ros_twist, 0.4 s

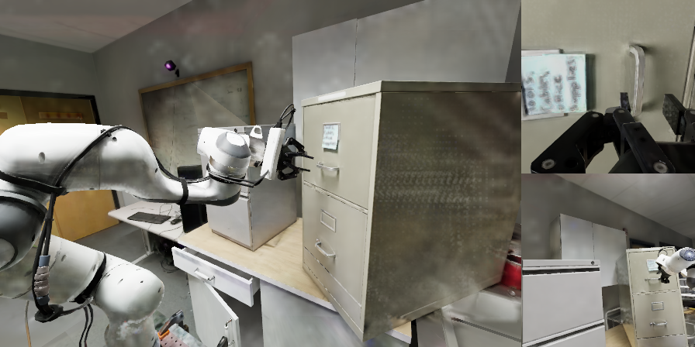R 472 -322 555, 74 -61 -29, -23 18 -96, 39. Camera -176 -565 690, 81 54 -23, 54 -84 -5

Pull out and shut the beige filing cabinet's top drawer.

twist: {linear: {x: 0.031, y: -0.024, z: -0.011}, angular: {x: 0.00, y: 0.00, z: 0.00}}
gripper: {position: 0.039}
